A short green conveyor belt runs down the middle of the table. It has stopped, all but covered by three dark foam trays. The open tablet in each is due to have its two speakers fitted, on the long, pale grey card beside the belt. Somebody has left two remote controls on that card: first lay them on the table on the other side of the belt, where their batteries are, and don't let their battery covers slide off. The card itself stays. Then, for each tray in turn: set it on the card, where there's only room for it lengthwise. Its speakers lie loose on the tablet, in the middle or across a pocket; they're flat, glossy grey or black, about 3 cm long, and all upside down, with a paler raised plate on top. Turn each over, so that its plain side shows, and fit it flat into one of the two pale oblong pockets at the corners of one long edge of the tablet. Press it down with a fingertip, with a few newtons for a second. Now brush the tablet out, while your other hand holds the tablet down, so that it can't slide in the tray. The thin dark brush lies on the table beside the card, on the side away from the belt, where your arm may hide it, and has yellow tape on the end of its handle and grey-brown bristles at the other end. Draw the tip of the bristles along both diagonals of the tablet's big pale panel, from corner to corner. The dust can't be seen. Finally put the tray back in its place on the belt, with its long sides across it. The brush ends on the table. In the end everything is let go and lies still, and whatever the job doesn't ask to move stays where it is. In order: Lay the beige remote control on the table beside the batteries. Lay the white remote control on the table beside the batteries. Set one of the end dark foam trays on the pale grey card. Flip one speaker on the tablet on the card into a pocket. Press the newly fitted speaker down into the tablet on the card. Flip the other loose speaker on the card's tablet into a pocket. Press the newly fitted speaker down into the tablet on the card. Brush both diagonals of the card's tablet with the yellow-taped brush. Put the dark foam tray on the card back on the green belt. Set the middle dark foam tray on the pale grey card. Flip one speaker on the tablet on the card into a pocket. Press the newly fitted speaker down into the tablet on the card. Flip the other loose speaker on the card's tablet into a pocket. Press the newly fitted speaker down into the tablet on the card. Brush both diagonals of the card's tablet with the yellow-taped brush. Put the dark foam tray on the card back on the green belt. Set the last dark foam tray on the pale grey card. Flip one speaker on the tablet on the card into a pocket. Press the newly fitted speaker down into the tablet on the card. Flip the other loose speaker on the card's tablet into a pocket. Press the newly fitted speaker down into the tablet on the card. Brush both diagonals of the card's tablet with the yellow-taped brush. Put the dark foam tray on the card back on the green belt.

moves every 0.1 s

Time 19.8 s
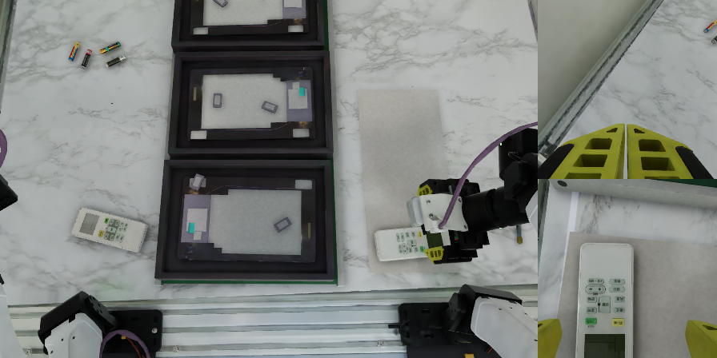C573 R564698286447585498490496599077 L391665302459566563584500554000

R492496484494500505500
R494496488495500504500
R496497491497500502500
R498498495
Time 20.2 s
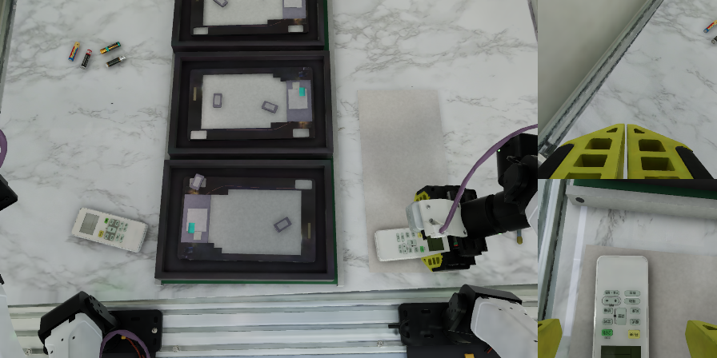C573 R562697282444583495490499599077 L391665302459566563584500554000

R500499497
hold
hold
hold
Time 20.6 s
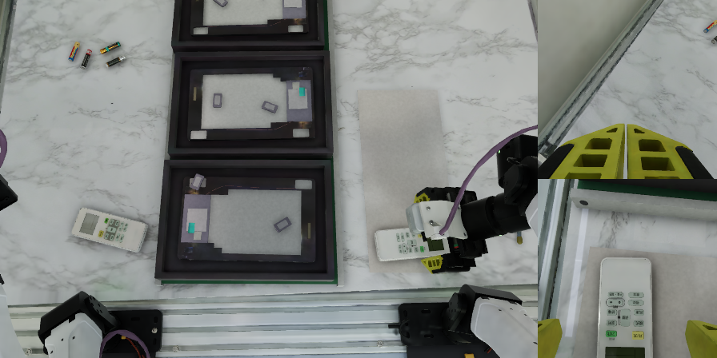C573 R562696282444583494490500599077 L391665302459566563584500554000

hold
R501509501
R501518501
R501526503
R502528509
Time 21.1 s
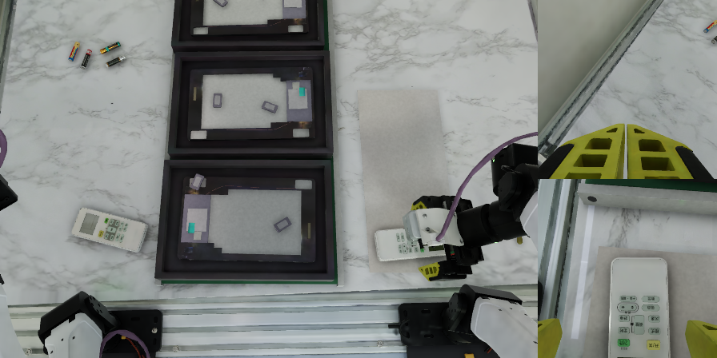C573 R562701279443582491490504599077 L391665302459566563584500554000

R503523512504501499500
R503520514505501499500
R503518514505501499500
R503515513504501499500
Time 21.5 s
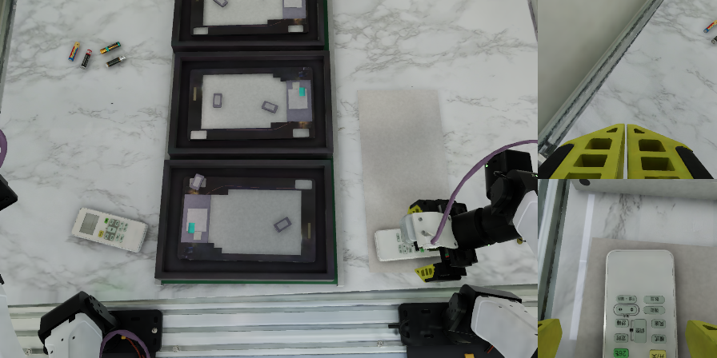C573 R562707279443582491490503599077 L391665302459566563584500554000

R503513512504501499500
R503512511504501499500
R502513510503501499500
R502513509
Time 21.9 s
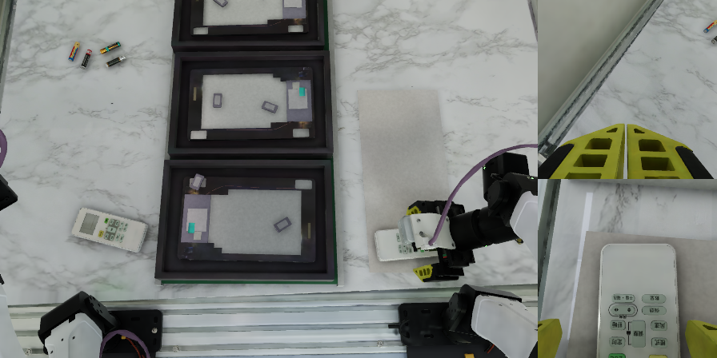C573 R562710279444582492490503599077 L391665302459566563584500554000

R502513510
R502512510
R502509510
R502506509
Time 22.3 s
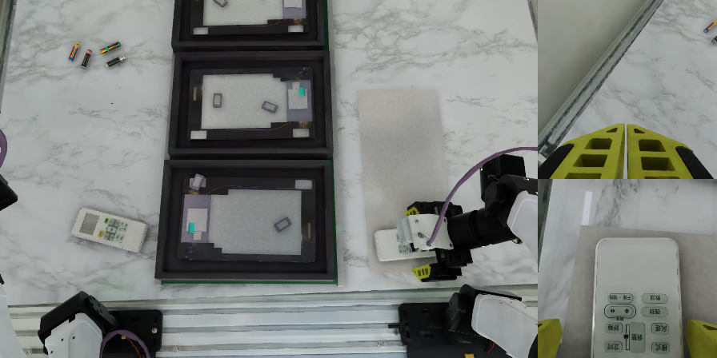C573 R562712280444582493490502599077 L391665302459566563584500554000

R501504509
R501504508
R501504507
R501504507
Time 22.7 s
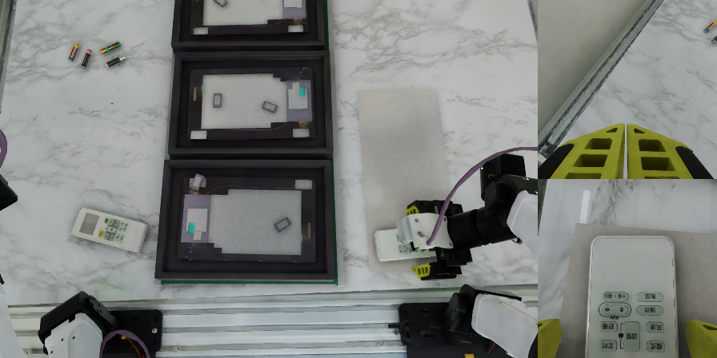C573 R562712280444582493490501600077 L391665302459566563584500554000

R501503505
R501502504
R500501502
hold
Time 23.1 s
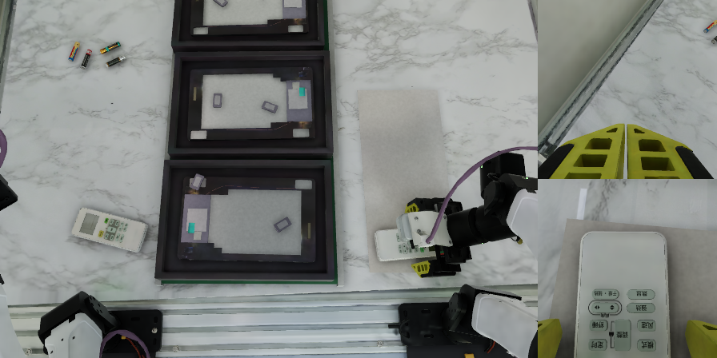C573 R563713282444583495490500600077 L391665302459566563584500554000

hold
hold
hold
R500500499500500500464
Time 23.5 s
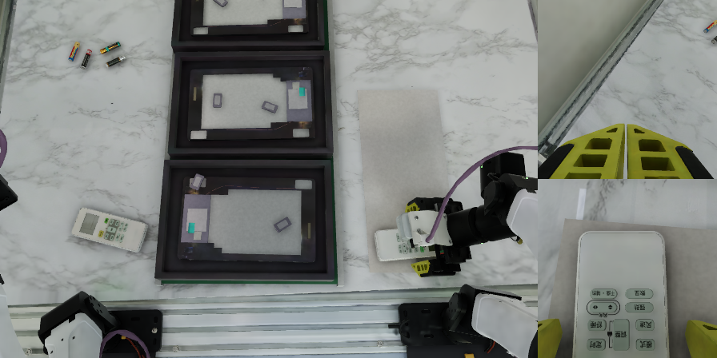C573 R563713282444583495491500600070 L391665302459566563584500554000

R500500499500500500464
R500500499500500500481
R500500500500499500489
R500500500500499500489
R500500500500500500489
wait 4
R500485500
R499470501
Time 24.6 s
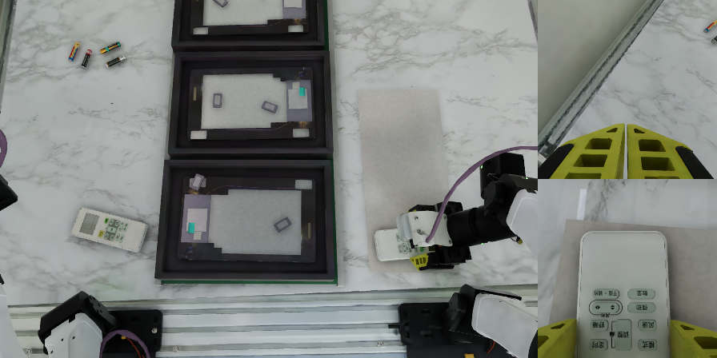C573 R562712282444583495491500600054 L391665302459566563584500554000

R486453503
R475440506
R454444505
R441451505495506502490
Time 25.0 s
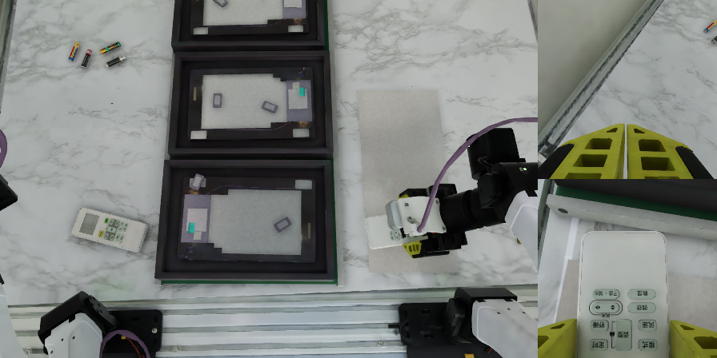C573 R553697285446584495485496599054 L391665302459566563584500554000

R426468510494512503490
R417478521496518503490
R410485535500522503490
R405487546503525504490
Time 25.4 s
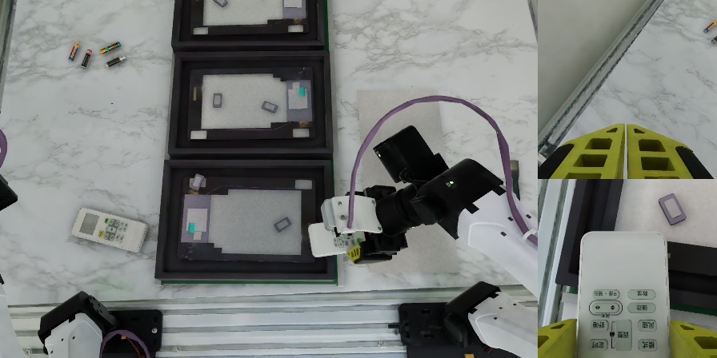C573 R532694282447584487486506599054 L391665302459566563584500554000

R401486552507527505490
R398483554509526507490
R395480554510525508490
R394479553510524509490
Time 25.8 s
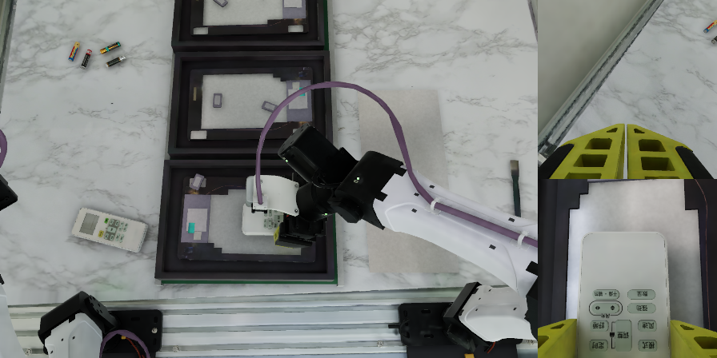C573 R504696289449586494503508600054 L391665302459566563584500554000

R394478549510523510490
R394479546510521510490
R395479544510520510490
R396480542509520509490
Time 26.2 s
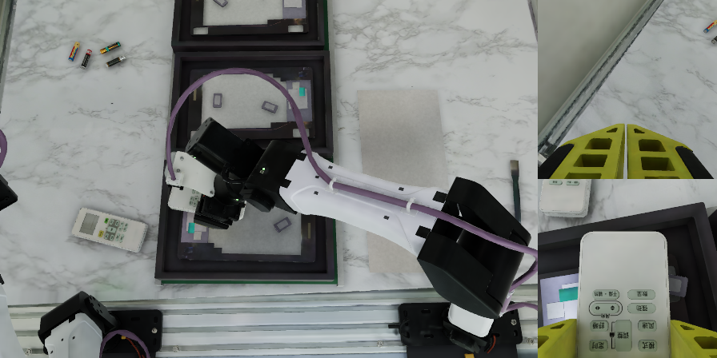C573 R468696300446584507520505598054 L391665302459566563584500554000

R399481540508520508490
R404483536507519506490
R423495529505516504490
R441506524504514502490
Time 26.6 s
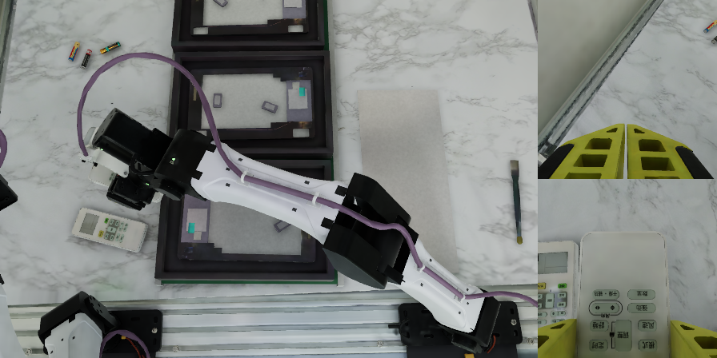C573 R436694309441579516531503595054 L391665302459566563584500554000

R462521517503510499490
R470529515503508499490
R483528511503506499490
R488523508504505500490
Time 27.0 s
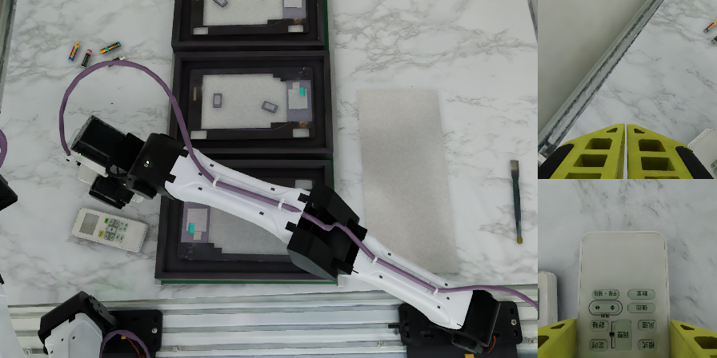C573 R428705312445581518536504593054 L391665302459566563584500554000

R493514506505504501490
R490509507506503503490
R489505507506503504490
R486494508507503506490
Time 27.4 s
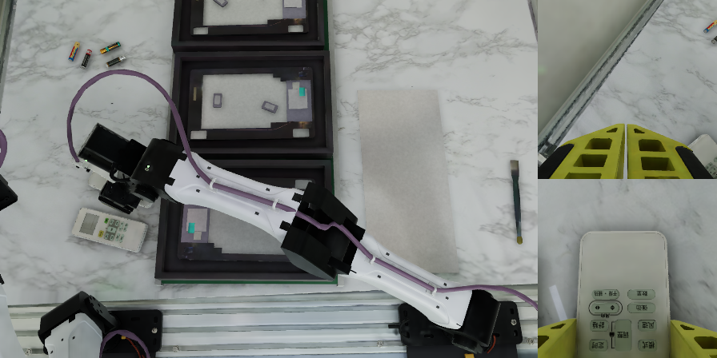C573 R430711311449584517537504593054 L391665302459566563584500554000

R484490509508503507490
R485490509507503507490
R486490508507503507490
R486491508507503507490
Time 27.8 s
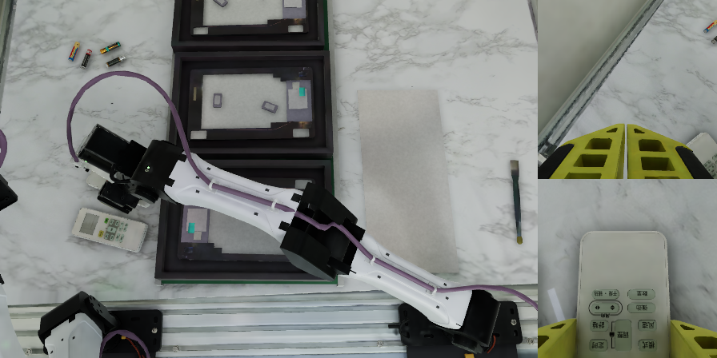C573 R430712312448583518538503593054 L391665302459566563584500554000

R487489507506502506490
R488485507505501506490
R490485506504501505490
R493489505503501504490
